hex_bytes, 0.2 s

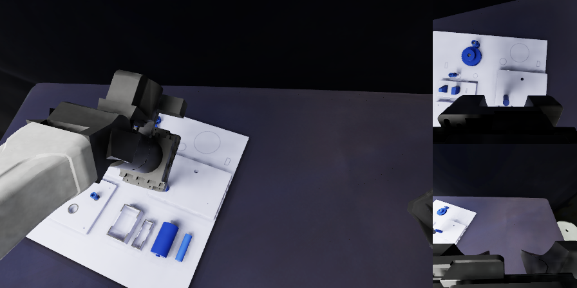R 259 305 94, 2 68 74, 100 0 -3, 73. L -127 471 203, 11 93 35, 96 0 -29, 26. Camera 538, -2 85 53, 100 3 0

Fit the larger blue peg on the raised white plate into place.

80080080080080080002680A80386B7F880F808A72
